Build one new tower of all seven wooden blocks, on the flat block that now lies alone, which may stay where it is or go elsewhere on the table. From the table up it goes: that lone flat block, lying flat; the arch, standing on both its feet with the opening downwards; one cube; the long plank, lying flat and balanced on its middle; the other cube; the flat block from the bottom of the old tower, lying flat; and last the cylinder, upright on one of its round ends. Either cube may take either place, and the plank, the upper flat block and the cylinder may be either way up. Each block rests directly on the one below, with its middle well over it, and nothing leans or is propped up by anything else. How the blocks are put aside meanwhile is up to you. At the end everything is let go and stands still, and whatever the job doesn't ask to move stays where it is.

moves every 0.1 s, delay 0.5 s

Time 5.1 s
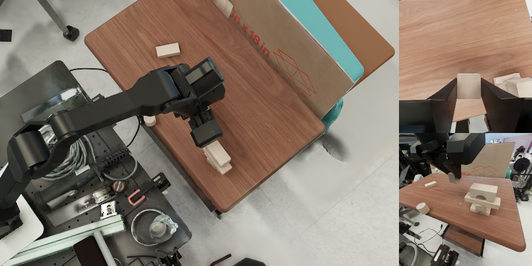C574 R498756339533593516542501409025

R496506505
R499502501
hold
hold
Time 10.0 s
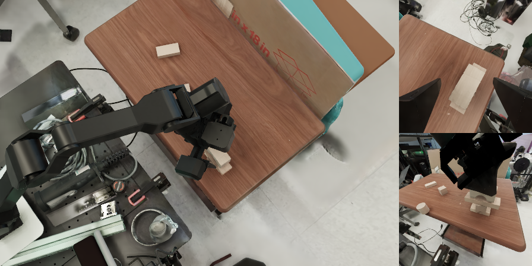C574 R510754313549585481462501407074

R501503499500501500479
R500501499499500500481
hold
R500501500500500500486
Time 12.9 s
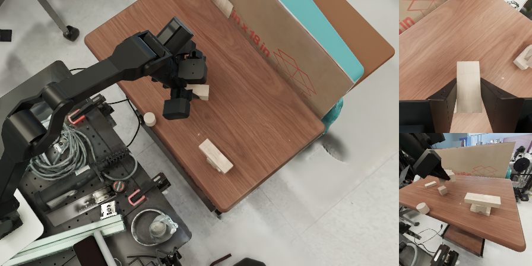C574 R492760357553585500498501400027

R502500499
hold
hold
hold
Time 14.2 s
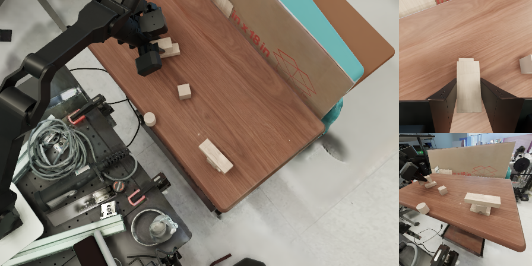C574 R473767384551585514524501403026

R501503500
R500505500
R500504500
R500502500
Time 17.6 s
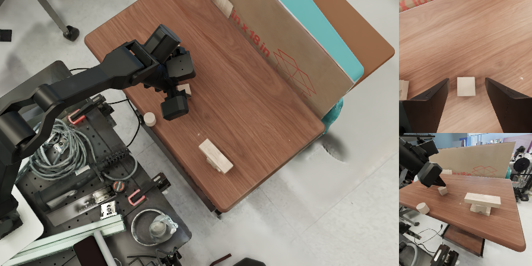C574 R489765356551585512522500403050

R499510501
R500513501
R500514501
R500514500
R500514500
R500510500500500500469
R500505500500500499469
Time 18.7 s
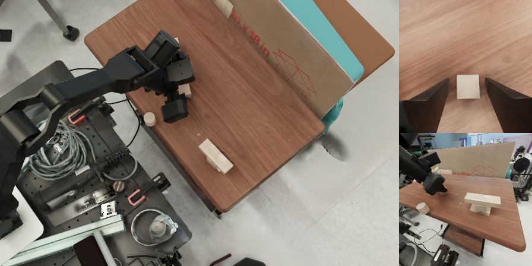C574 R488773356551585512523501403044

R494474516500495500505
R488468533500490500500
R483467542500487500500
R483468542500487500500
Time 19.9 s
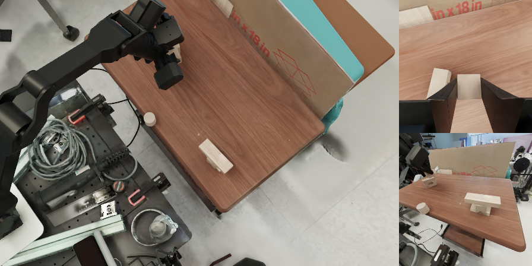C574 R482757373549585522539501408025

R486503541499488500500
R482505548500486500500
R489504527500492500500
R498501506
R502500498
hold
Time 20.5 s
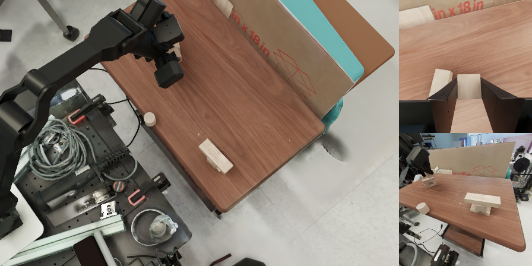C574 R480758379548585524544500410025

hold
hold
hold
hold
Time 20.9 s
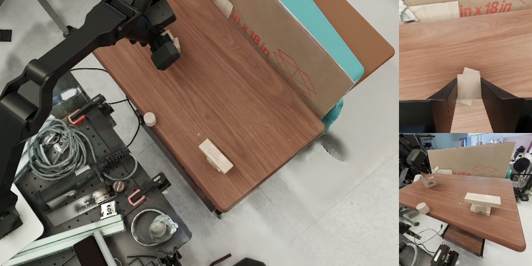C574 R477759386545585527551500414025

R500505500
R501509500
R500509500
R500507500
R500504500
R500503500
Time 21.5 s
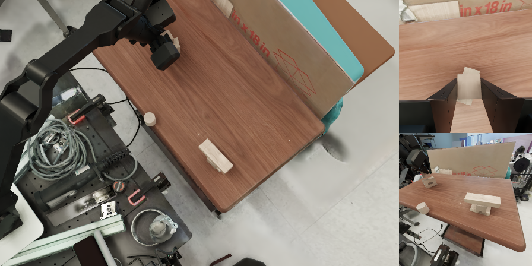C574 R476759386545585527552500414025

R500501500500500500526
R500500500500500500526
R500500500500500500517
hold
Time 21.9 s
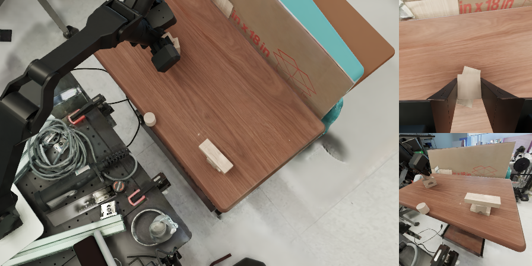C574 R477762386545585528551500414025

R499479499500500500511
R499456498500500500513
R500465499500500500506
R500487500
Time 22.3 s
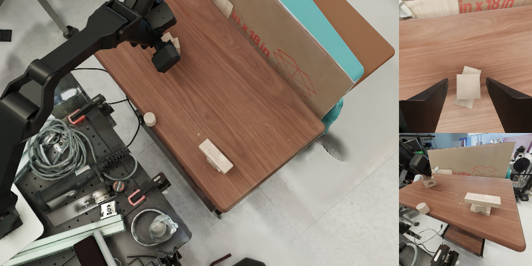C574 R477762386545585528551500414053

R499502500
R499502500
hold
hold
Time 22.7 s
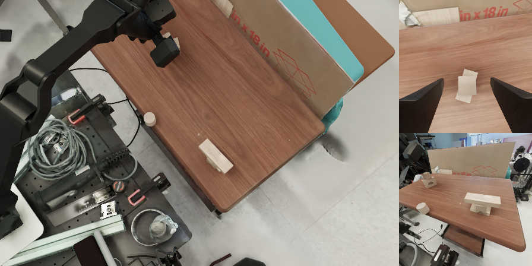C574 R477752386545585528551501414064

hold
R507501491500503500500
R526504465500513500500
R547508431501526501500
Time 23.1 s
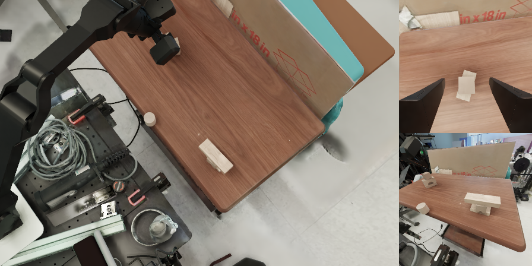C574 R477751386545585527551500414063

R559511400501537502500
R556512381501542501500
R544512375500543500500
R529511383500540500500
R515508406500532500500
R505505441500520499500
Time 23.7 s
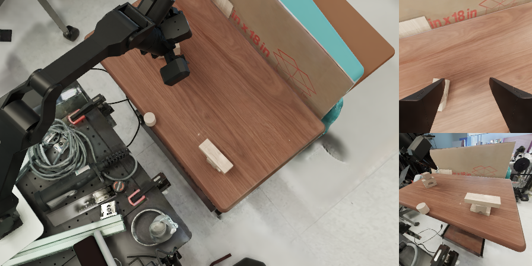C574 R489753368550585516530501404063

R501503477500508499500
R500501497
hold
hold
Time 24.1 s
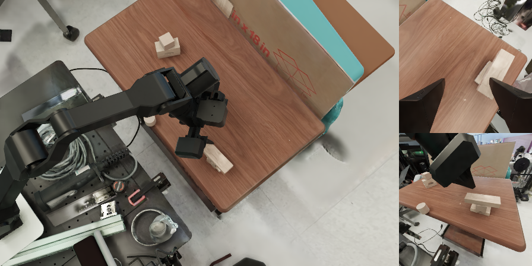C574 R508757318550585483467500405063

hold
hold
hold
R500505500
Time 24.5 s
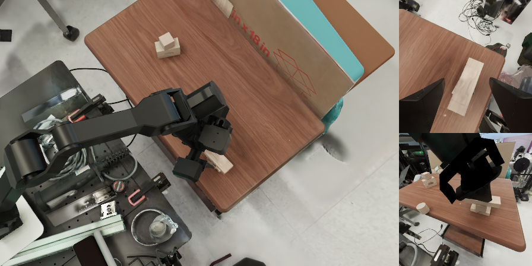C574 R508758312549585480461500408063

R499510501
R500508500
R500508500
R500509500
R500509500
R500506501500500501480
R500503500500500500480
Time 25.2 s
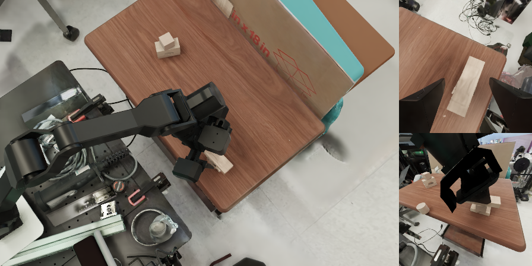C574 R508760312549585480462500408063

R500501500500499500483
R500502500
R500500501500500500490
hold
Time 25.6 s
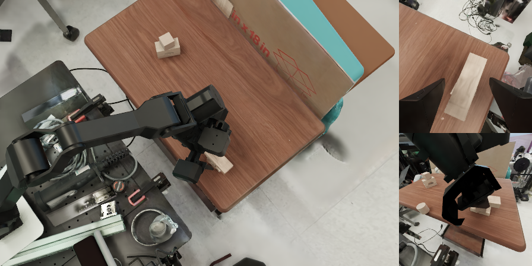C574 R508763312549585480462500408057

R500500500500500500487
R500500500500500500491
R500486500500500500493
R500472500500500500494
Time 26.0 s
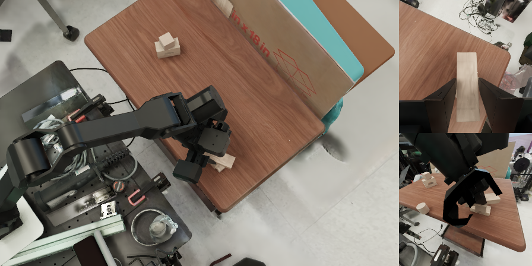C574 R508764313549585480462500407031

R500478499500500500494
R500492500500500499494
R499502500500500500504
hold
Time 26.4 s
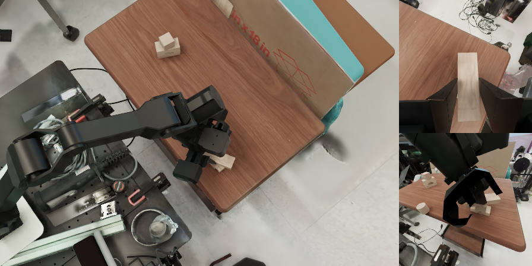C574 R508762312549585480462500407026

hold
hold
R499499510500497500500
R497499533500487501500
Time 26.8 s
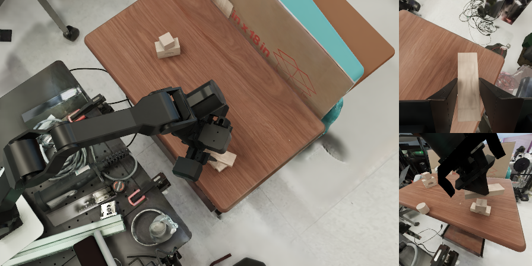C574 R508756312549585480462500408026

R492497565500474502500
R482497592500462502500
R471495608500456501500
R459494613499453500500
R450493607499453498500
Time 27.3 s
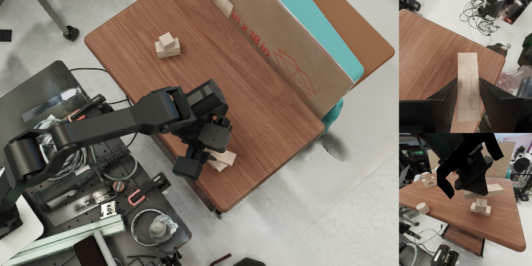C574 R508756315550585481465500406026

R447493593500457497500
R453494571500466497500
R470495543501480498500
R487498517500492499500
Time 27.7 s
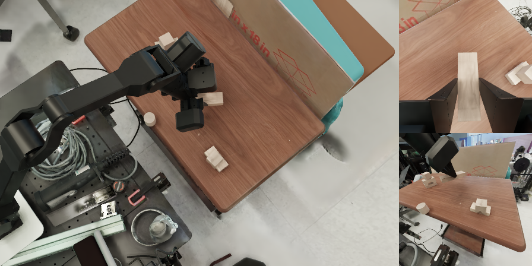C574 R495755356549586514525501403026

R498500502
hold
hold
hold
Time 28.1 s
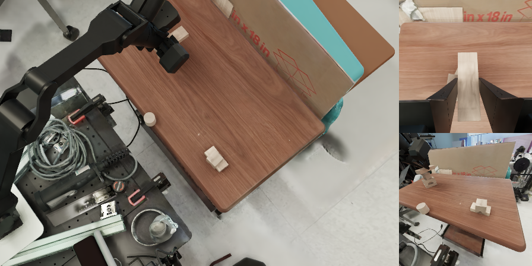C574 R478753383539585535566501425026

hold
hold
R500504500
R500508500
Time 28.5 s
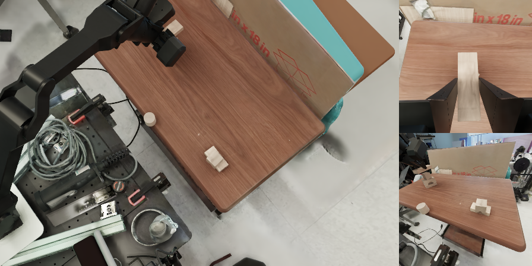C574 R476753385538585536568501427026

R500509500
R501506501
R501504501
R500503500
R500501500500500500525
R500500500500500500525
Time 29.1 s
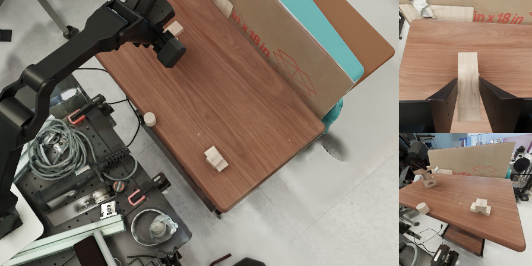C574 R476755385539585536568500427026

R500499500500500500517
hold
R500481500
R500465499
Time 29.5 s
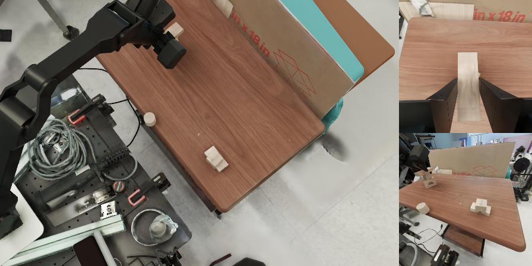C574 R476756385538585536568500427029

R500473499
R500490499
hold
R499503500
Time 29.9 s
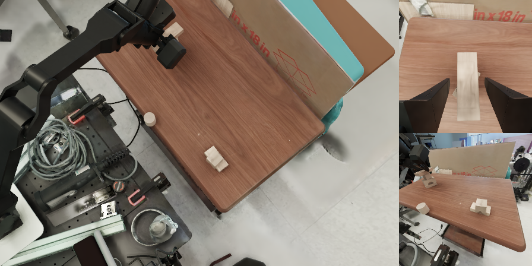C574 R476755385538585536568500427049

hold
hold
hold
hold
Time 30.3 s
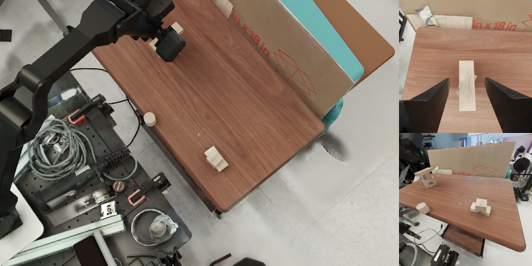C574 R476747385539585536568500427049

R505501495
R516506481499499501500
R533511459498499501500
R544514439498499501500
R548517424498498501500
R545518414498497501500
R538517408
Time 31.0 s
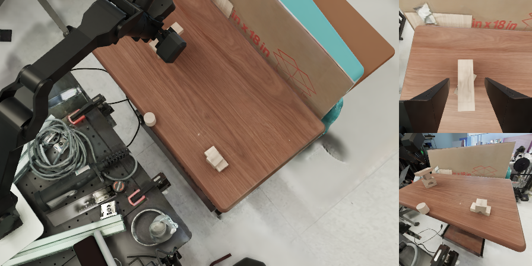C574 R477748383538585536568500427049

R529516408500498499500
R520514414501498498500
R512512426501498498500
R505509444501498498500
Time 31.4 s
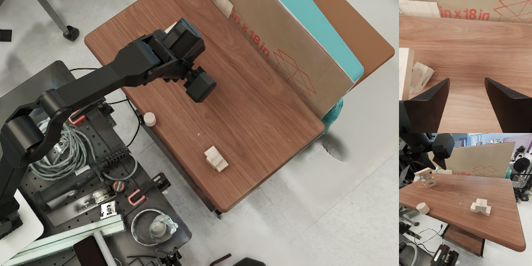C574 R497755354535587535570501429049

R501505467
R500502488
hold
hold
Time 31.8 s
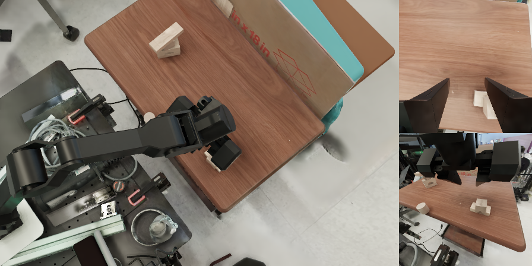C574 R507760323535586537572501430049

hold
hold
R500504500500501500500
R500510500500503500500
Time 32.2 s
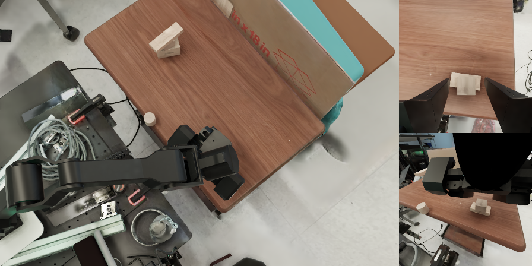C574 R508762311536585539573501431049

R500513499
R500514499
R500514499
R500514500
R500510499500500500471
R500506499500500500471
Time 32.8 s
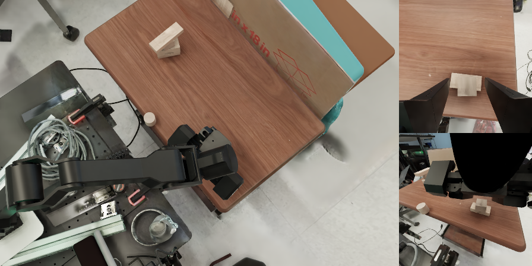C574 R508764311537585538571501429049

R500502500500500500484
R500502500500500500495
R500493500500500500495
R499485500500500501495
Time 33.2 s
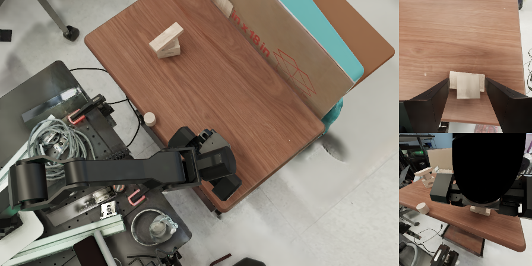C574 R508769311537585538571501429043

R493475516500500500505
R487469532
R483468542
R483469541
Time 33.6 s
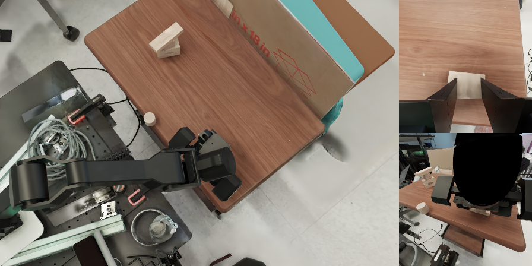C574 R508769311537585538571501429026

R491481523
R498493506
R501501497
hold
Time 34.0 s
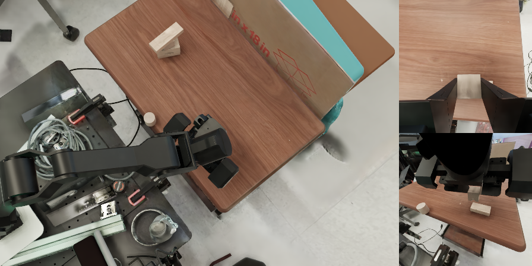C574 R504759319537585538571500430026

hold
hold
hold
hold
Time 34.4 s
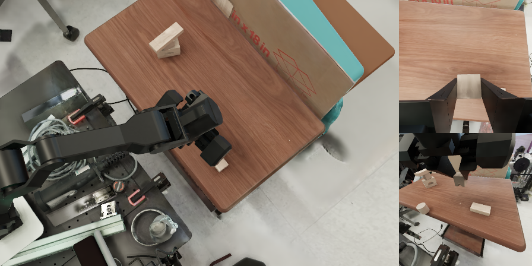C574 R501753327537585537570500429026

R500498509
R497497531500500501500
R491493559
R481492582501500502500
R470491594
R461490594
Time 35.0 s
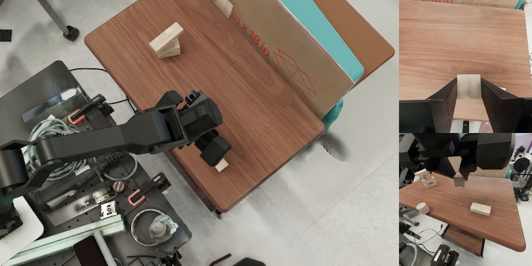C574 R501753327537585538571500429026

R455490585501500499500
R459492567
R472496541502501500500
R489500515
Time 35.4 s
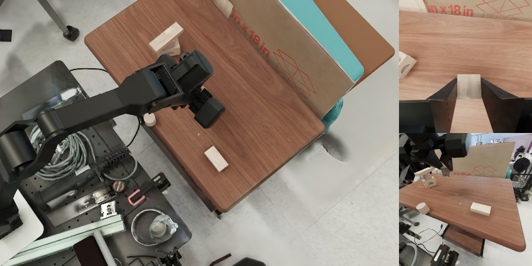C574 R495751352536585537571501430026

hold
R502500499
hold
hold
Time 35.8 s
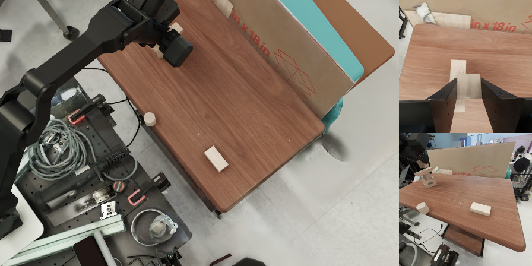C574 R478748384537585538572500430026

hold
hold
R500504500
R500509500
